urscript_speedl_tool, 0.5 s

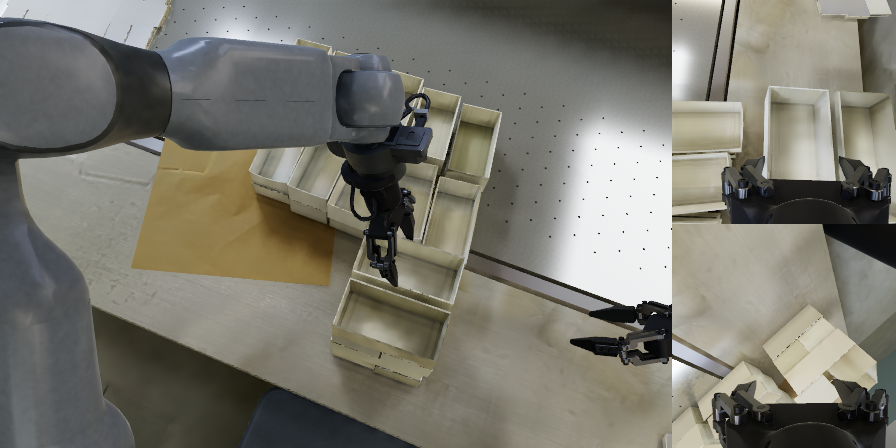R 349 759 198, -75 62 23, -62 -53 -58, 89. L 99 760 299, 28 90 -33, -34 -23 -91, 85. Camera 967, 0 90 43, 100 0 0

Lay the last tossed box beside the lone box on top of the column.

speedl(in_tool([0.000, 0.000, 0.000, 0.00, 0.00, 0.00]), a=5) # right
rq_move(0) # right
speedl(in_tool([0.006, 0.028, 0.006, -0.12, 0.01, -0.05]), a=5) # left
rq_move(15) # left
